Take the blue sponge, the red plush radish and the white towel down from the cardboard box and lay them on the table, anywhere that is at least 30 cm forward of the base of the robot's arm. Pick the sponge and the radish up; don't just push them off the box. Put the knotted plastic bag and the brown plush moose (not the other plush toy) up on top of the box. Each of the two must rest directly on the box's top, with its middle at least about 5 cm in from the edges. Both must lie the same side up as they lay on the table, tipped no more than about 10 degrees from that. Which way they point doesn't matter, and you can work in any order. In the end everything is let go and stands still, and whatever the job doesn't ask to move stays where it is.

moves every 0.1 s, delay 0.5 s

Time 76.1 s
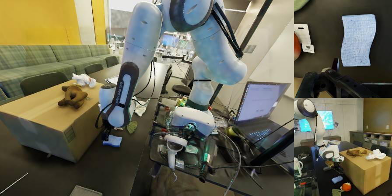C531 R463638345497600499492499400085e523478347

R513493505502501497500
R511493504502501498500
R509493503
R507493502
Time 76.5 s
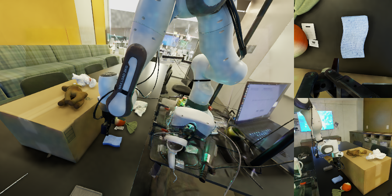C531 R465627345498600499492498400085e529468347

R504495501
R502497501
hold
hold
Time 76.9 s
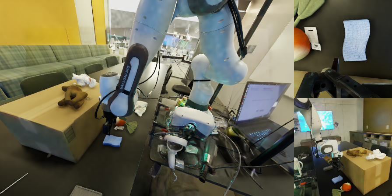C531 R466627346499600500491500400085e530467347

R499502500
R498502499
R498502499
R498502499
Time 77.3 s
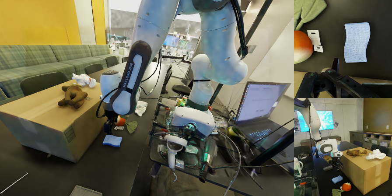C531 R468625346500600500491500400085e531465347

R498502500
R498502500
R498502500
R498502500
R498502500
R498502500
R498502500
R498502500
R498502500
R498502500
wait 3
